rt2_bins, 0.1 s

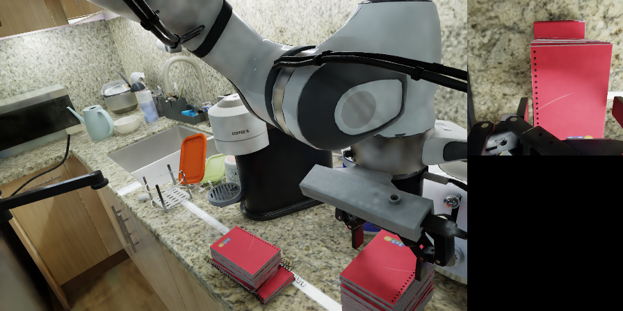R 627 -160 127, -2 0 -100, -1 100 0, 88. Camera 302 -333 498, 48 76 -43, 77 -60 -20

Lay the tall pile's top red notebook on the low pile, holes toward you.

0 128 128 128 128 128 128 0
